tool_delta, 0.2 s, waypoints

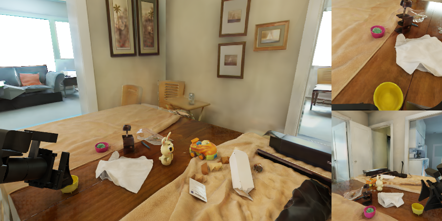R -332 384 512, 24 48 84, 96 -1 -26, 74. Camera 437, 0 29 96, 100 0 0

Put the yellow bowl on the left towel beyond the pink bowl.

R505503505498501501500
